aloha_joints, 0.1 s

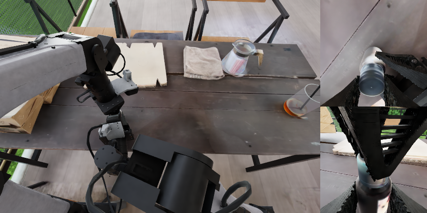R joints 69 138 56 74 56 6, 307 160 41, 98 21 -7, 21 -98 2, 40. L joints -12 101 76 -64 0 37, 311 163 85, 0 -1 -100, -76 -65 0, 31. Camera 72 8 537, 49 -1 -87, 2 -100 2
[-0.212, 1.760, 1.321, -1.120, 0.005, 0.638, 0.33, 1.197, 2.410, 0.980, 1.294, 0.974, 0.107, 0.42]

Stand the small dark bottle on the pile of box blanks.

[-0.213, 1.766, 1.313, -1.109, 0.005, 0.737, 0.00, 1.197, 2.411, 0.978, 1.301, 0.958, 0.100, 0.00]
